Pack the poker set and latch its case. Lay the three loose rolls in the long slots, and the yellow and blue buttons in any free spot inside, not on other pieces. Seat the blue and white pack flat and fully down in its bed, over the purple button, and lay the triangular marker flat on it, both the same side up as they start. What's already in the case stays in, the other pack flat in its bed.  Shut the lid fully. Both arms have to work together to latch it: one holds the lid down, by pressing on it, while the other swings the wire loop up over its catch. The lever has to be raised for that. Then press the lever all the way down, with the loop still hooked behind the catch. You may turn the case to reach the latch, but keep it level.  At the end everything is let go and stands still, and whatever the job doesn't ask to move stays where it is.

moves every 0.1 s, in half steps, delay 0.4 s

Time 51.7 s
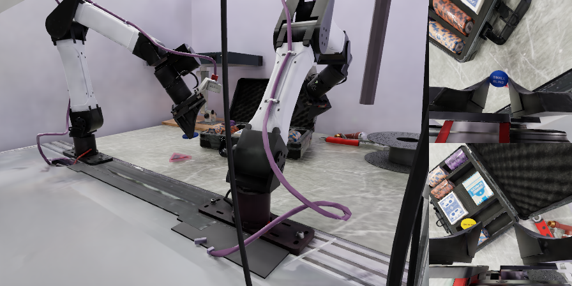C515 R573538483461561569590509543079 L490545456553584511511506401048

R549504537513520520500 L591464513499528480490
R548500540514520522500 L593460514500530479490
R555498544517520527500 L611460523500530478490
R547506538513516520500 L588464517500524479490
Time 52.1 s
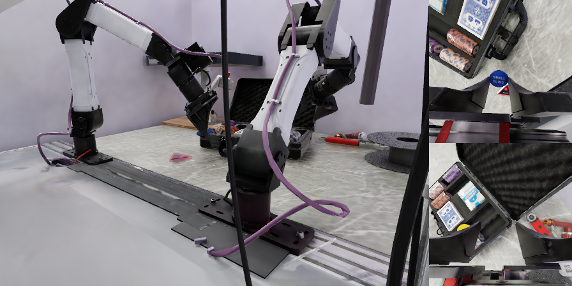C515 R578539486462555575592515535086 L498544459557582507504506400048

R550504535514516522500 L587464515500526478490
R549498537515516524500 L592462515500530478490
R553492544518518526500 L610458524499532476490
R546498537516514521500 L592462519500526478490
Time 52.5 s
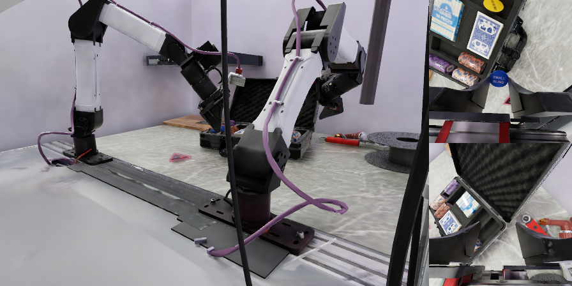C515 R583537489464547581593523528086 L509543464560580504496508400048

R545498535516512521500 L586464518500528479490
R545496535518512525500 L589464514500530479490
R551492541519514528500 L607460523501532477490
R542496532516512521500 L582468518499526480490
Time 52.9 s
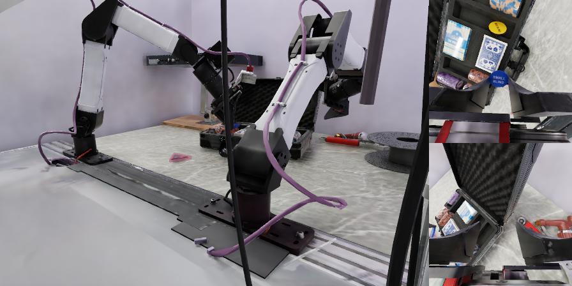C515 R588536492466539586592532522086 L520542468564577500488509401048

R542496532515510524500 L578470520500528482490
R538492534516508526500 L582468518500530479490
R541488539519508528500 L602462523501532477490
R534496530514508522500 L576470516500526482490
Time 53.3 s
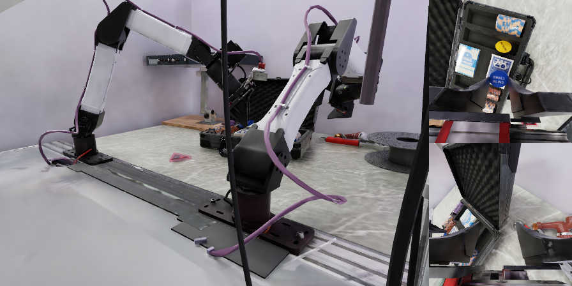C515 R593535496467530590589542519086 L531541472568573495480512403048

R529498525515508524500 L573472518501528484490
R525494525515506524500 L569474515499530485490
R524490528518506525500 L580468519500530482490
R523496526514506522500 L566476517499526485490
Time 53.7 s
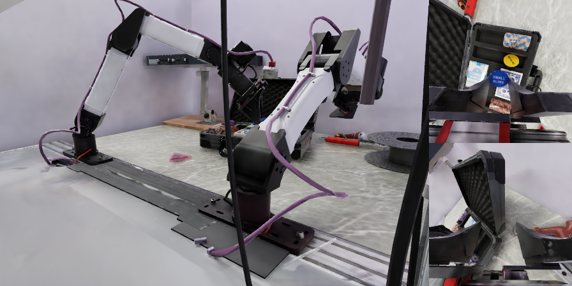C515 R597534500467519592582554519086 L544540477572568491473516405048

R517500520514504522500 L551480511498524488490
R514496518513504520500 L543480504499524489490
R511494517515502519500 L539476502499524489490
R510496515513502516500 L535476502499522489490
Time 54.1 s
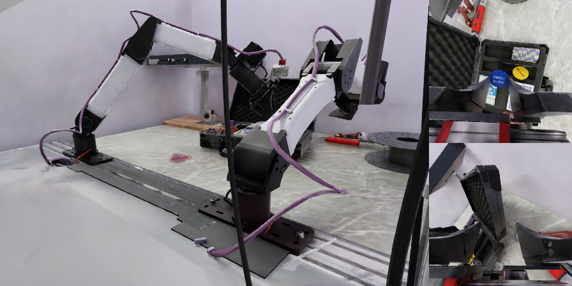C515 R598532502466510593575563520086 L554538482575565486466519408048

R510500515512504514500 L528480501497518490490
R509502513511504512500 L523480501497516490490
R511504512509504509500 L518480500495516491490
R505506513510504511500 L515480499496514493490
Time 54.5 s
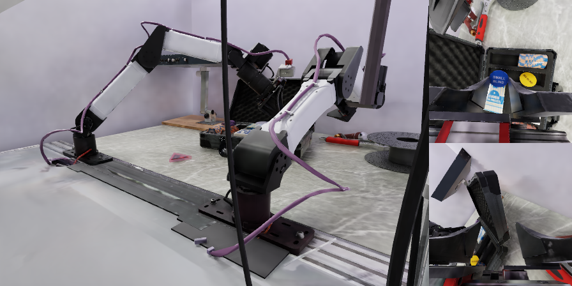C515 R598531503465504593569569523086 L559538483575564483462520410048

R500508513510502515500 L512478496496512493490
R497508515511502517500 L509478495496512493490
R500512513509502513500 L508480494495512491490
R506514511507504510500 L509478495495512491490
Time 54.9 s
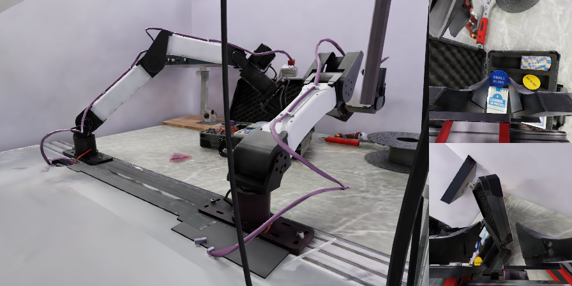C515 R598530504464499593563573526086 L562538484575563481460521411048

R507510512506504503500 L509480495495510491490
R507506512507506501500 L508482498498506492490
R509508513506506499500 L504492495498504496490
R509512513506506499500 L504496495
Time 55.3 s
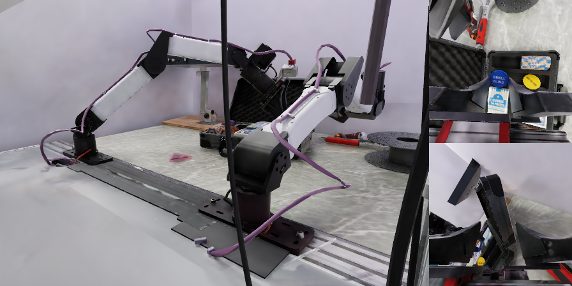C515 R597530504462494592557577528086 L562538484575563479458520412048

R508512511504506500500 L504498498
R506512511503506501500
R504504507
R501496506
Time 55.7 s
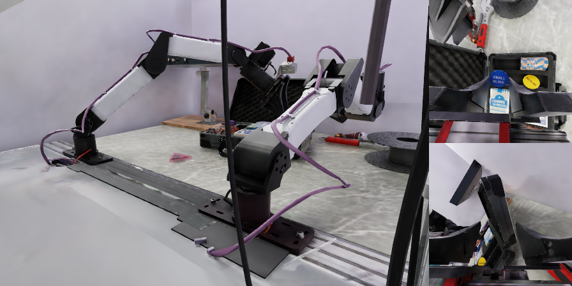C515 R597529504462493592557577529086 L563536484576561476456520413048

R502496504
hold
hold
hold
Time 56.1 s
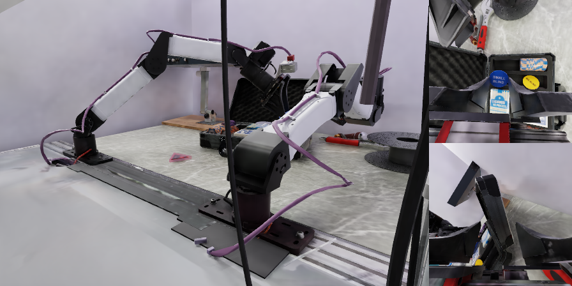C515 R597531505464492593558577529086 L563536484576560475456520413048

hold
hold
L499520498
L497536499500500500490
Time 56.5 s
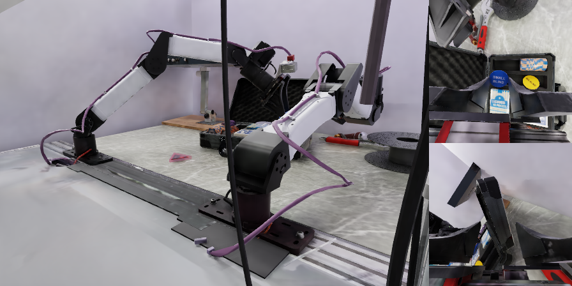C515 R598530505465491593558576529086 L563535484576560475456520413048

L495554498
L491562496499500498490
L496544497499500494490
L501530497502500490490
L503498501502500490490
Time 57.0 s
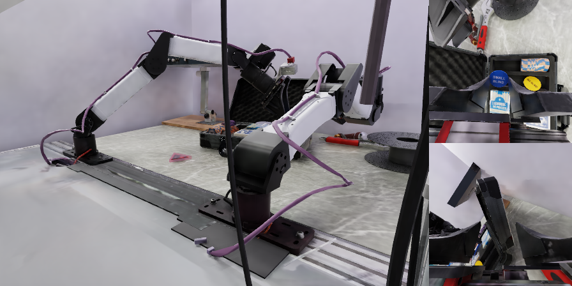C515 R598530505465491593558576529086 L563541484575561475455520413048

L503484501502500490490
L500484500502500495490
L498486496
L498486496
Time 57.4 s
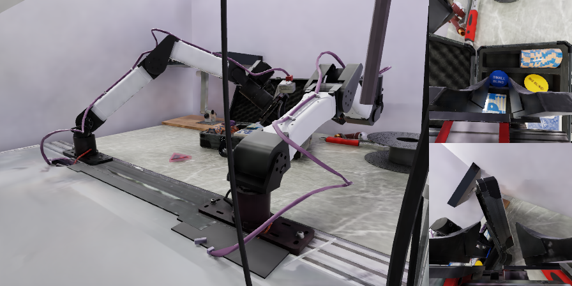C515 R598531505465491593558576529086 L562551483575561474455519413048

L495488496
L494488497501500497514
L495488498500500500513
L496488500500500500511
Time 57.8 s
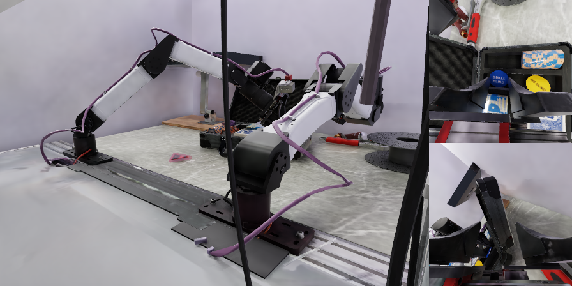C515 R598531505465491593558576529086 L563550484577559475455520413048

L496490500
L496490500
L496490497
L496490497
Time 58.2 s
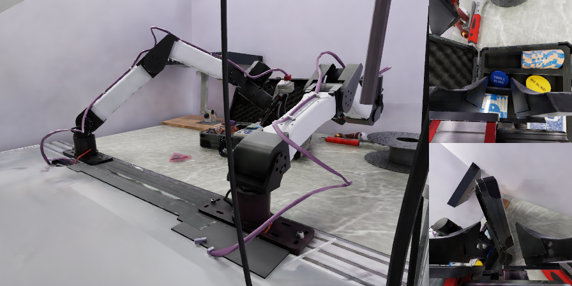C515 R598531505465492593558576529086 L562550484577558475456521413060

L497490499
L498466501
L501442502
L477436490501500502500
L453434480502500504500
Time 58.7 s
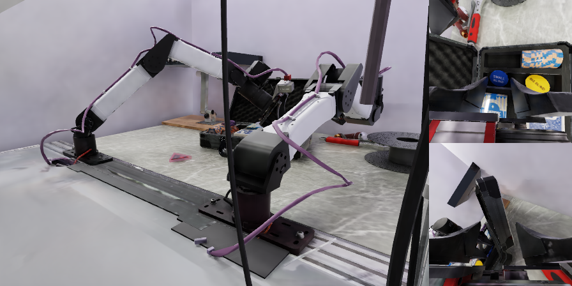C515 R598531505465492593558576529086 L562550484577559475455520413060

L450452479
L438480476502500508500
L435510471502500512500
L421536465500502518500
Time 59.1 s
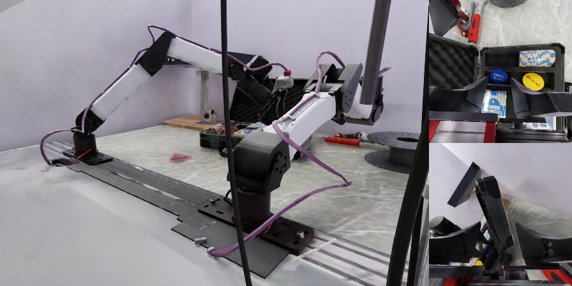C515 R598531505464492593558576529086 L559543483575560474455519413060

L419532462502502517500
L420520463503502514500
L422512464504502512500
L422514464505502513506
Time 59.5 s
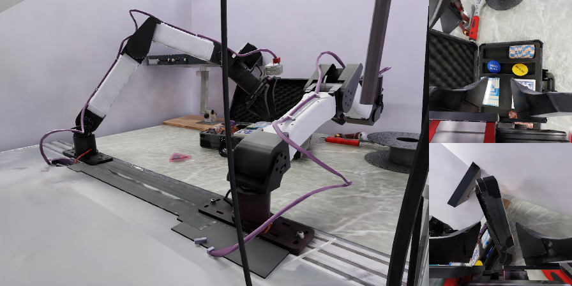C515 R598531505464492593558576529086 L549538480574563474455518413060

L421520465503502514506
L419526466504502516505
L416530465503500519507
L414530466503500519507
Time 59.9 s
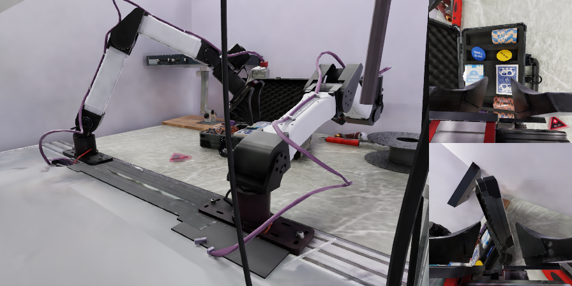C515 R598531505464492593558576529086 L533539474568568473452514413061

L416530465503500519505
L413532464501500520508
L412534467501500520507
L412536465501498520505
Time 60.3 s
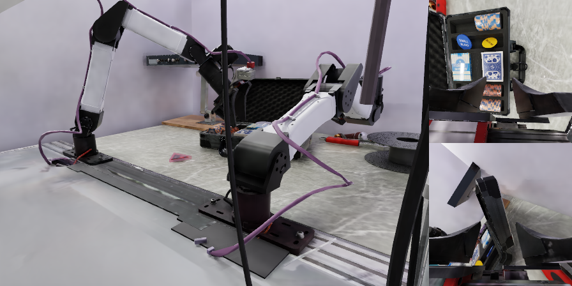C515 R598531505464492593558576529086 L522540469564572473450512414069

L410536466500498522500
L412534465500498522500
L412534467500498522500
L410538466500498522500
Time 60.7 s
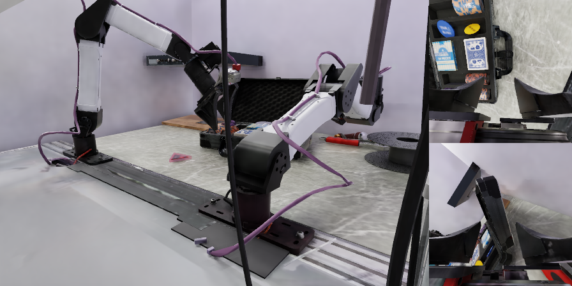C515 R598531505464492593558576529086 L507541463558577473448509415078

L414538471500498522500
L425536474500496522500
L438532481501496520500
L455532488502496517500
